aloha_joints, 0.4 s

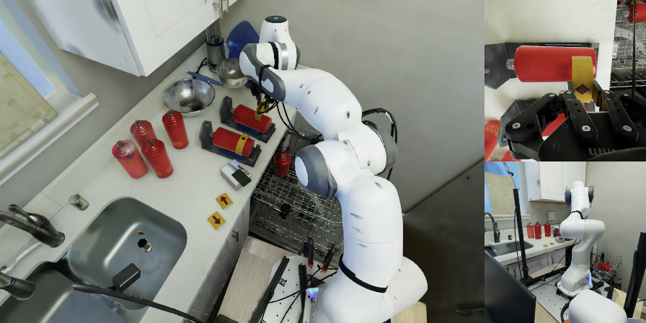R joints 49 35 -8 -65 7 103 -133, 519 -531 181, 5 0 -100, -100 8 -5, 30. Camera 249 197 878, 25 -50 -83, -89 -45 0
[0.852, 0.618, -0.140, -1.133, 0.120, 1.795, -2.329, 0.34]

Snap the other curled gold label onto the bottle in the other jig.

[0.853, 0.650, -0.148, -1.080, 0.131, 1.779, -2.333, 0.01]
